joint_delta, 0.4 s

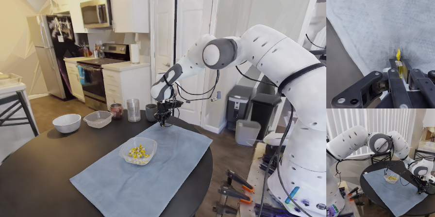R joints -16 58 -2 -78 3 137 7, 692 -221 24, 1 0 -100, 43 90 1, 14. Camera 128 581 568, 52 -75 -40, -82 -57 0

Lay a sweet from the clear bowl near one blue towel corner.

R503512498522498498499523
